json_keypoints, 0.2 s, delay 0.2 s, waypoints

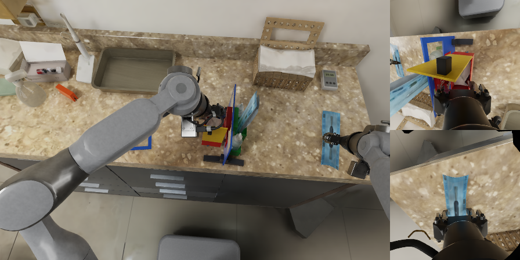R 567 -455 11, 49 -10 -87, 19 98 0, 56. L 567 -12 113, 31 -32 -90, 5 95 -32, 56. Camera 176 24 821, 43 3 -90, 8 -100 0
{"right": {"points": [508.5, -443.4, 115.2, 560.3, -492.0, 11.3, 574.6, -417.7, 11.2]}, "left": {"points": [529.9, 26.5, 220.7, 568.6, 24.6, 100.9, 565.1, -47.7, 125.3]}}

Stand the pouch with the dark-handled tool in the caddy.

{"right": {"points": [508.3, -442.9, 155.0, 564.1, -471.7, 51.3, 570.7, -437.9, 51.1]}, "left": {"points": [529.1, 41.7, 240.7, 567.4, 36.1, 122.0, 564.1, -29.3, 144.2]}}
